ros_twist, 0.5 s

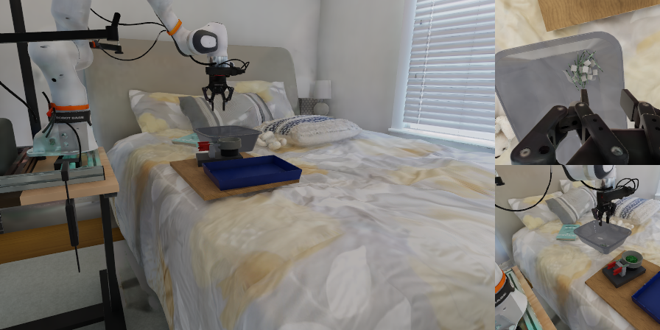R 567 86 223, 0 1 -100, -99 14 0, 46. Camera 164 -1309 344, 35 90 -25, 93 -36 0

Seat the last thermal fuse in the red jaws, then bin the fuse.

finished: true
